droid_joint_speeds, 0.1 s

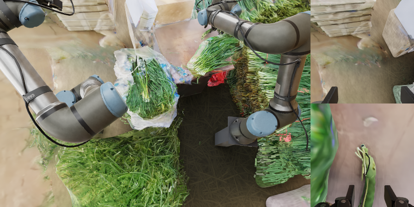R joints -60 -127 -84 -59 88 -108, 667 -259 47, 0 -1 -100, 67 74 -1, 46. L joints -45 -53 -110 -86 73 40, 366 536 430, 47 2 -88, 2 -100 -1, 87. Camera -248 19 1099, 32 2 -95, 10 -99 1

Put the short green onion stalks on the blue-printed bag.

[0.00, -0.06, -0.04, 0.10, 0.00, 0.00, 0.48, 0.00, 0.00, 0.00, 0.00, 0.00, 0.00, 0.00]
